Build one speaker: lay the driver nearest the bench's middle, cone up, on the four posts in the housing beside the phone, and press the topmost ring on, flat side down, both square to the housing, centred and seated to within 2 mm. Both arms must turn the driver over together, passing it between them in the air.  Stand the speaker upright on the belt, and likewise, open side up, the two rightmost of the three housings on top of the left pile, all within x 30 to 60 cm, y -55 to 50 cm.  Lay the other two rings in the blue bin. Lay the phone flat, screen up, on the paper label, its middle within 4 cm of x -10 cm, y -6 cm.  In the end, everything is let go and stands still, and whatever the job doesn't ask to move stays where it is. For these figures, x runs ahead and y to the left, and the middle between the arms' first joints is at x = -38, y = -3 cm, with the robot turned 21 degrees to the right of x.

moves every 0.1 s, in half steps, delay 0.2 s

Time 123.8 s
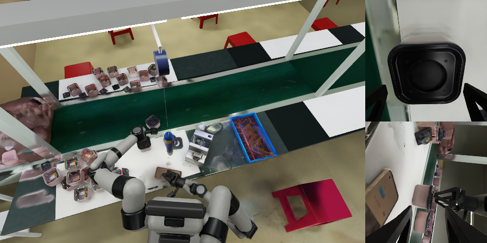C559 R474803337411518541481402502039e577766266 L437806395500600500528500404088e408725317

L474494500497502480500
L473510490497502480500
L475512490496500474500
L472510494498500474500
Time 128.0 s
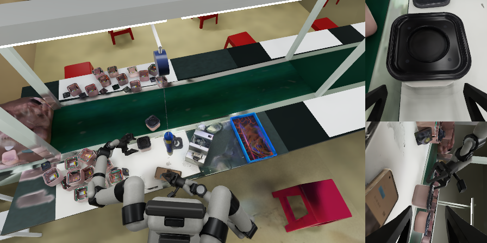C559 R474803337411518541481402502039e577766266 L427815392573565521527501404088e405752296

L487508491
L487504493
L492498499
hold
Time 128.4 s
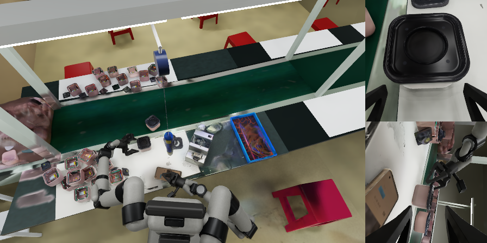C559 R474803337411518541481402502039e577766266 L427815392573565521527500404088e408757295

hold
L496502498
hold
hold
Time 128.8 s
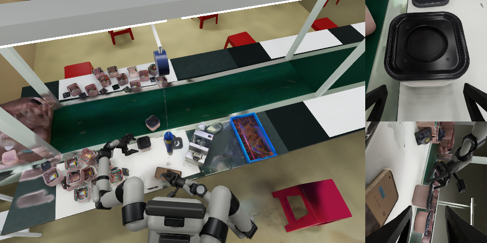C559 R474803337411518541481402502039e577766266 L426815392573565521527500404088e409759294

hold
hold
L502502500502498498500
L506504500
L508508501
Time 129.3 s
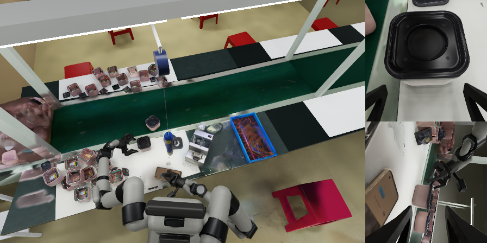C559 R474803337411518541481402502039e577766266 L426815391573565521527500404088e409759294

L510506503
L508506503
L508508501
L510510501
